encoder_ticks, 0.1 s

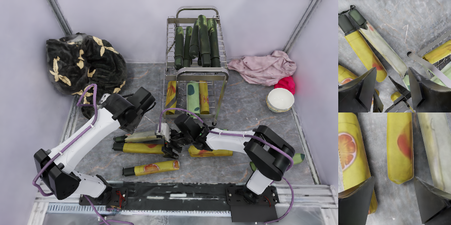R joints 50 96 48 4 -29 -21, 195 49 61, 1 80 -60, 100 -7 -7, 65. L joints -41 81 82 -79 -33 -102, 253 171 217, 48 29 -83, 82 -48 31, 51. Camera -158 12 962, 51 2 -86, 0 -100 -2
2622,3135,2593,2091,1714,1813,65,1585,2968,2982,1148,1674,889,51

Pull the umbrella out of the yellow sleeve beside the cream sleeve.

2628,3136,2614,2120,1724,1811,65,1667,2939,2883,1171,1756,891,52
